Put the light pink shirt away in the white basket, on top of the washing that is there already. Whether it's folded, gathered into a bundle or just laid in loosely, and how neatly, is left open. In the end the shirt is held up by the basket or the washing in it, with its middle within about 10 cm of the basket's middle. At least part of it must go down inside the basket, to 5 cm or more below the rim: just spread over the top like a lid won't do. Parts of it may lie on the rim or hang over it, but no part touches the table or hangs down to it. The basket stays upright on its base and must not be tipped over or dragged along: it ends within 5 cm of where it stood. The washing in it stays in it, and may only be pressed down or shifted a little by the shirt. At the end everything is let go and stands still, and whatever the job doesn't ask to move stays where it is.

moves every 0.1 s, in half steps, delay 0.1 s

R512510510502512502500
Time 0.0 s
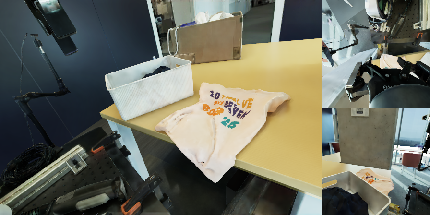C529 R468505305523596483449527582089e346422264

R527522521504522501500
R553542541509536502500
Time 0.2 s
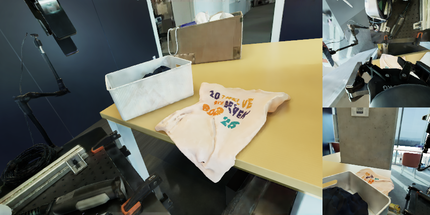C529 R468505305523596483451526583089e347421264

R577556560511546502500
R603574578511556504500
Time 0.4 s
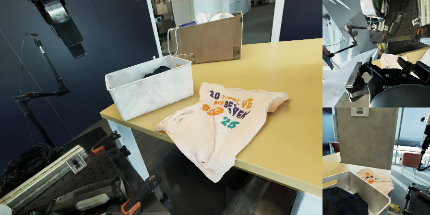C529 R470508308522596484458524587089e351418266

R621588588511562506500
R631600595514566508500
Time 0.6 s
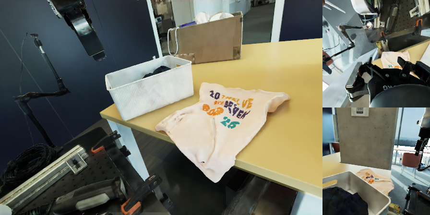C529 R476512312520597484470522593089e360414272

R636608600514570509500
R636614600516572509500
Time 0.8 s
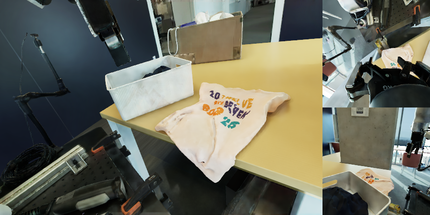C529 R483519318517597484484519597089e373409279

R636616600518574509500
R633618598518576509500
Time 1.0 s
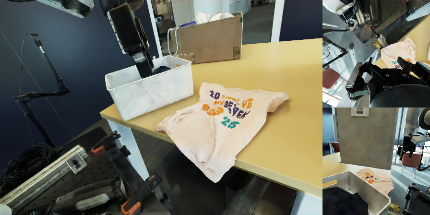C529 R491527325513598485501515599089e388408286

R631620597518576507500
R627624595518574507500
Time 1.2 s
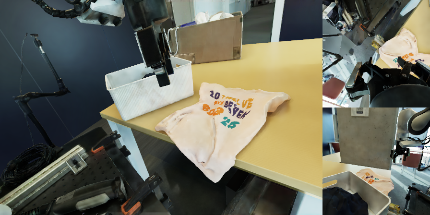C529 R500535331508599487519511598089e403410291

R622628594517572505500
R618632593517568505500
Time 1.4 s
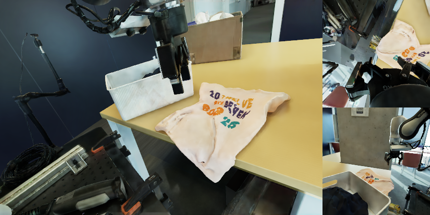C529 R506541335506599489532509594089e413413294

R613636590517566505500
R604630584515560503500
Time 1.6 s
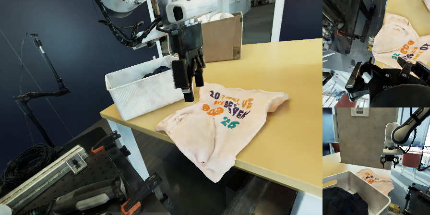C529 R515553342503600493550505586089e427420299

R596624575513554504500
R581604562509540502500
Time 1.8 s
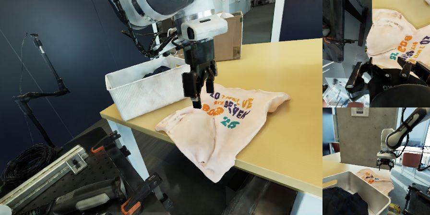C529 R521562348501600496562503578089e436427302

R569586550506530501500
R552560539504520499500
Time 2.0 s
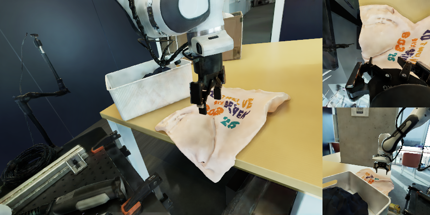C529 R525570352499600498569502572089e443434305

R540542529504512497500
R529522521502508498500
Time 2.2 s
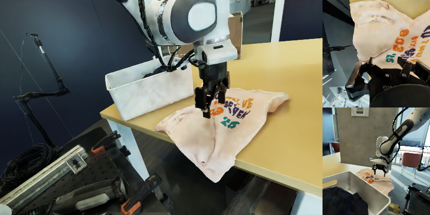C529 R528574353499600499571502570089e446438307

R521508512502506498500
R516502509502506498500
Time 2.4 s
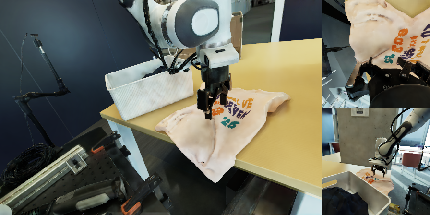C529 R530577355499600499572501569089e448441308

R511498506
R509500504
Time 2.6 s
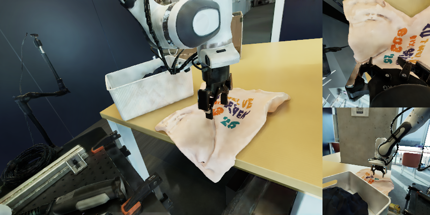C529 R530577355499600499572501569089e448441308

R507500505
R507502503
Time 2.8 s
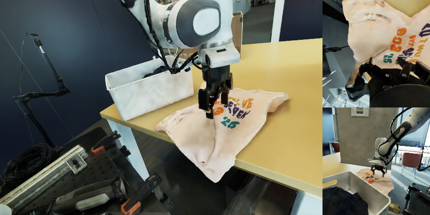C529 R531577355500600499573501568089e448441308

R505502503
R502502502
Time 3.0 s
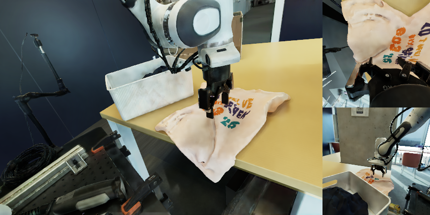C529 R531577356500600499573501568089e448441308

hold
hold
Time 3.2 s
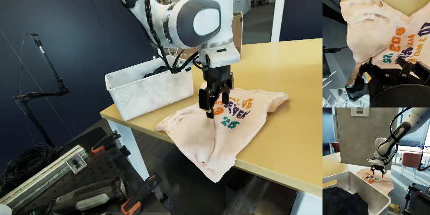C529 R531577356500600500574500567089e448442309

hold
hold
R500512498500498502485
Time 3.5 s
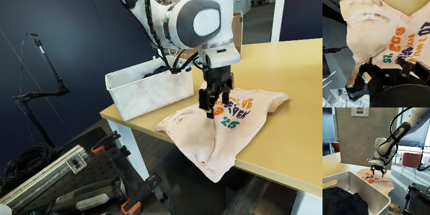C529 R532577356500600500574500567089e448442309

R497524496500498502485
R497534496500496502487
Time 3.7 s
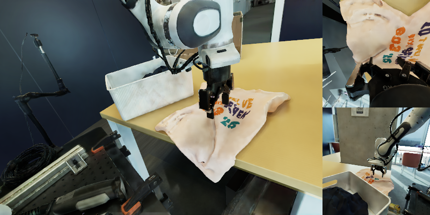C529 R531577356500600500574500567087e448442309

R499540496
R502540498
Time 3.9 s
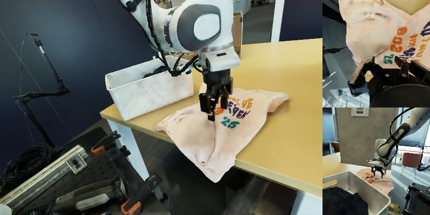C529 R531580356499600500574501567074e449443309

R502536498
R504530499
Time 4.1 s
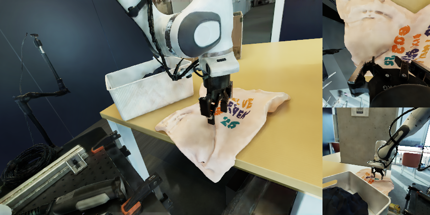C529 R531583355499600500574501567074e450445310

R504526499
R504516499
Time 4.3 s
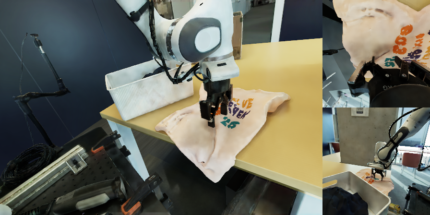C529 R531585355499600500574501567074e451446310

R504508499
R502502500500494500460
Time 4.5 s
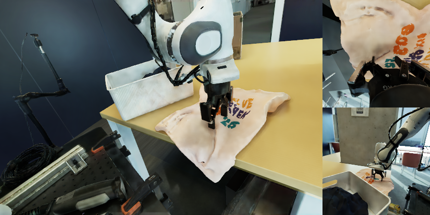C529 R531587355499600500574501567074e451447310

R502500498500494500460
R500502498500494500460
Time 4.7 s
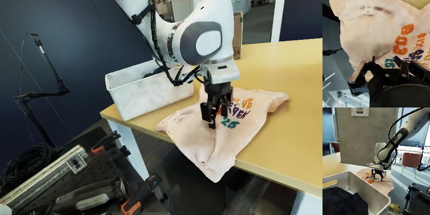C529 R531586356499600500574500567067e452447310

R495506495498496500460
R491510494498496502460
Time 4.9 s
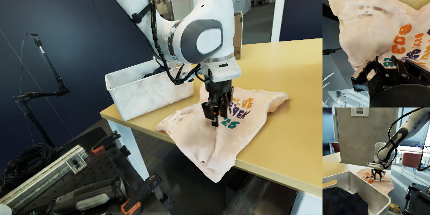C529 R532586356500600501574499567048e451447310

R487512494498496502460
R485514495498496502460
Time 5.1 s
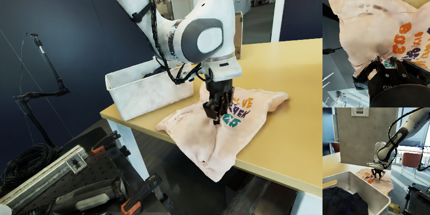C529 R533585356501600501574499567042e451447310

R485512495498496502460
R485512495498496502460
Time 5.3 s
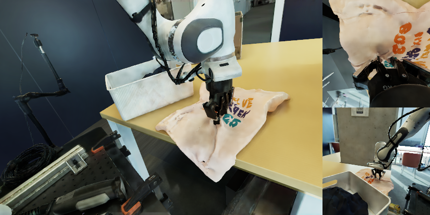C529 R533585356501600501574499567041e451447310

R487512494
R487512494
R487512494
R485512495
R487512494
R487512494
R487512494
R487512494
R487512494
R487512494
R485512495
R487512494
R487500494
R488488492
R488466492
R490444490
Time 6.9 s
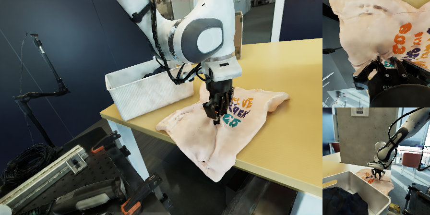C529 R533585356501600501574499568041e451447310

R491408487
R493376483
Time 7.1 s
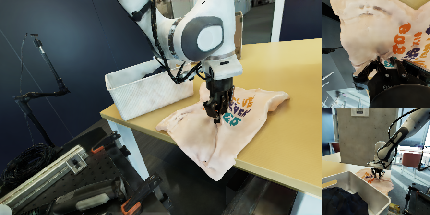C529 R533583356501600501573499568041e451446310

R492334481
R490306480
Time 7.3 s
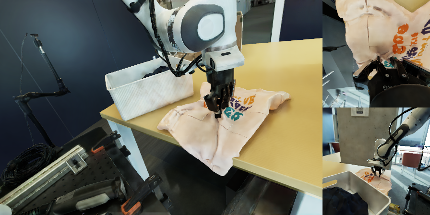C529 R535577356501600500573499568041e449443309

R488290478499494504490
R485284476499488504490
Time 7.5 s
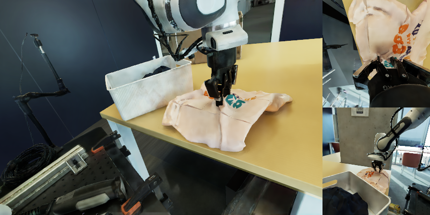C529 R536564356502600500573499569041e445437307

R486288478498478502490
R486292480498470500490
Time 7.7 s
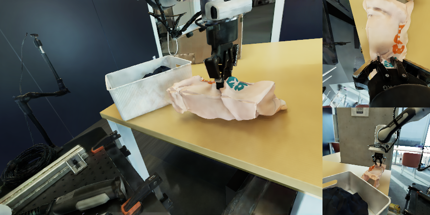C529 R536553355502600499572499570041e441433306

R487296484498460498490
R485298487498454498490
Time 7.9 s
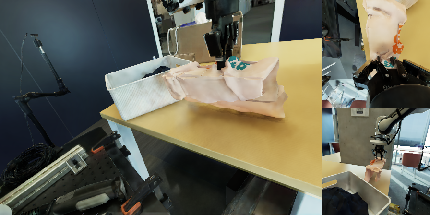C529 R537538354503600499567499574041e436428304

R478300494497448496490
R474300501497446494490
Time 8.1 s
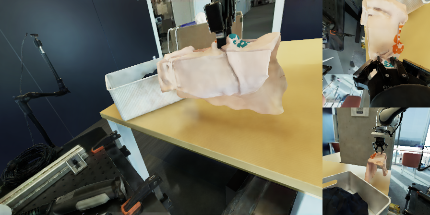C529 R537521354505600499556499583041e431423302

R457308521497442494490
R441316534495440493490
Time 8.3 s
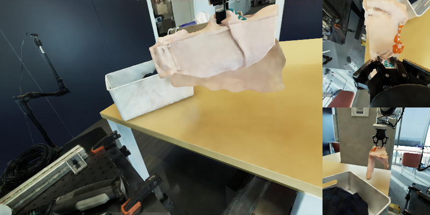C529 R536507356507600499544498590041e427420300

R416342559495438493490
R397366577495438493490
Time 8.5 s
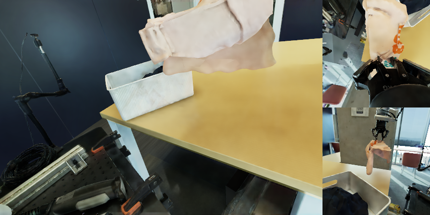C529 R534497358509600500534497594041e424418300

R378404593492438491490
R367432603492440491490
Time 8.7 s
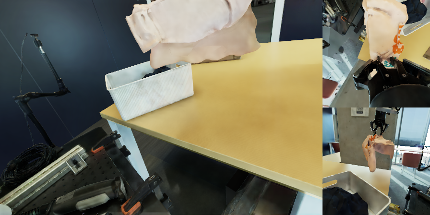C529 R526485367511599502515496599041e418416299

R363460604490444490490
R361482601490446490490
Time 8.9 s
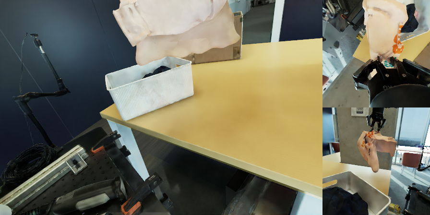C529 R520481375513599504503496600041e415414300

R364494596489450488490
R368498595491454487490
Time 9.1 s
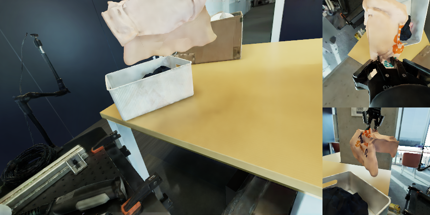C529 R509479386513599505489497599041e411414301

R380518597493464487490
R391536597493470487490
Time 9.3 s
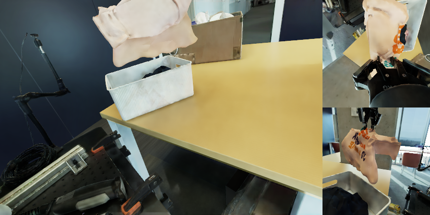C529 R496480398513599505474498597041e408413302

R414574590496482489490
R433606586496494491490
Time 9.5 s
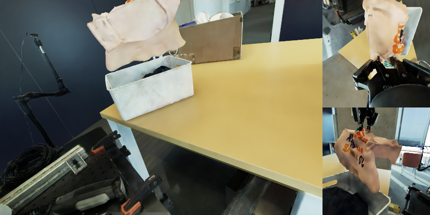C529 R486483406514599506466500594041e407413304

R458636579498500492490
R476654574498502492490
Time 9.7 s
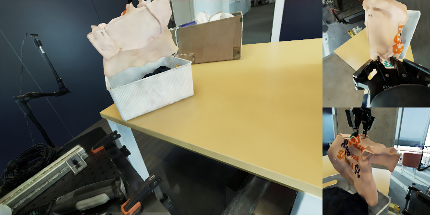C529 R480491413515599506463500593041e408414307

R486652566499504494490
R490642561499504494490
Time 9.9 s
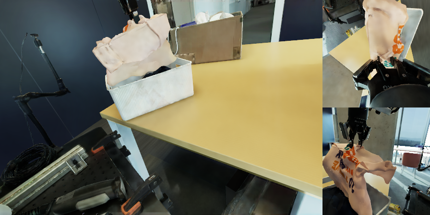C529 R477503419516599505463501593041e411417311

R493622556501504494490
R492610553501504494490
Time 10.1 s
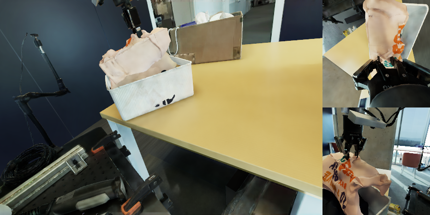C529 R476515424515599505463501593041e415420315

R495596548501504494490
R497586545501504494490
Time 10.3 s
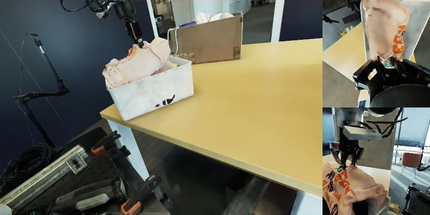C529 R474525427515599505463501593041e418423319

R501574545501504494490
R503568544501504494490
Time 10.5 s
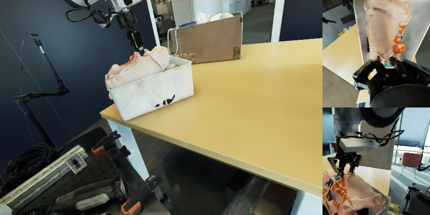C529 R473532430515599505463501593041e420426323

R501562538499504494490
R496568533499504496490
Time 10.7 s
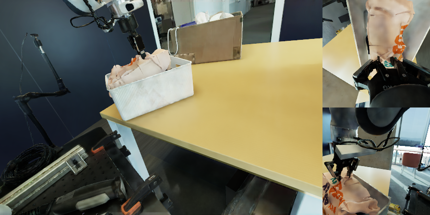C529 R473535433516599505463501593041e421428325

R491564528
R488558523
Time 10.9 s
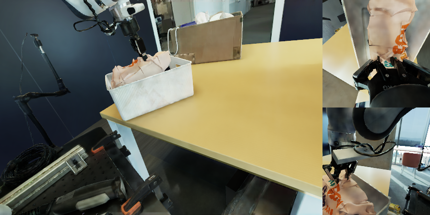C529 R474539435517598505463501593041e422431327

R485546517
R486532513
